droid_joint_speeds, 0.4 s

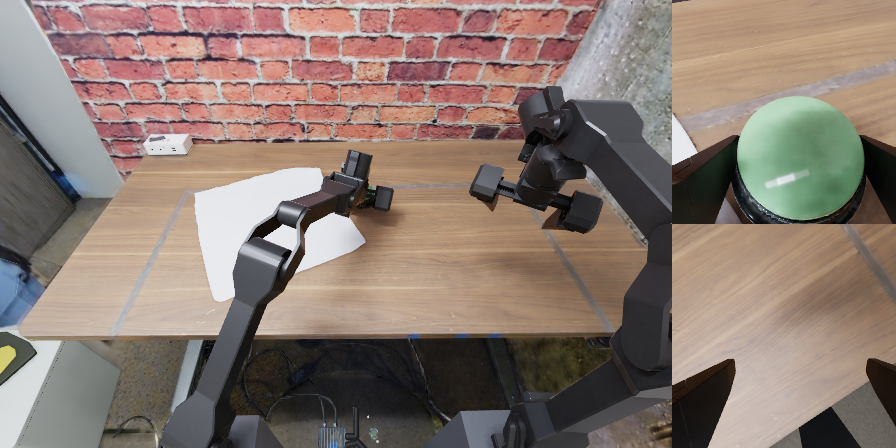R joints -4 91 92 -73 11 28, 340 -306 219, 29 -21 -93, -56 -83 1, 86. L joints -27 146 117 -8 -7 -5, 609 -37 51, 76 -24 -60, -31 -95 -1, 71. Camera -73 37 642, 69 0 -73, -2 -100 -1

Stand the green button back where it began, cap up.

[0.00, 0.00, 0.00, 0.00, 0.00, 0.00, 0.00, -0.02, 0.13, -0.04, 0.17, -0.01, -0.01, 0.24]
